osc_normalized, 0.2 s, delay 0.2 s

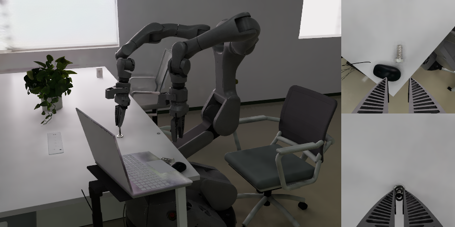R 599 -92 80, 17 5 -98, 26 -97 0, 17. L 414 343 152, 0 0 -100, -77 -64 0, 46. Camera 964 1745 817, -32 -88 -34, -94 34 0

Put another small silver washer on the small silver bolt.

[0.001, 0.000, -0.010, 0.000, 0.000, 0.000, 0.75, 0.000, 0.000, 0.000, 0.000, 0.000, 0.000, 0.22]
